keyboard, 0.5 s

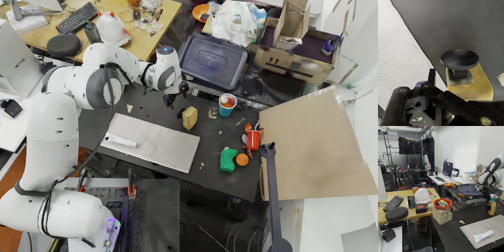R -53 1061 687, 11 99 -10, 72 -1 70, 86. Camera 1213, 0 89 46, 100 0 0

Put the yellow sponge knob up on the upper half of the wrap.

> a7 f11 w2 k5 l4
